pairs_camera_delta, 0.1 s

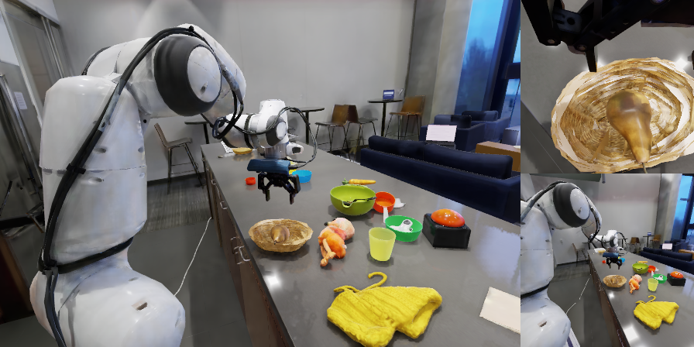R 69 101 896, 10 94 33, 89 7 -46, 88. Camera 552, -7 -94 -32

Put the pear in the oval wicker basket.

position x=-6 y=-4 z=-3 rotation rx=-0.5 ry=-0.5 rz=+1.4 grip=+1
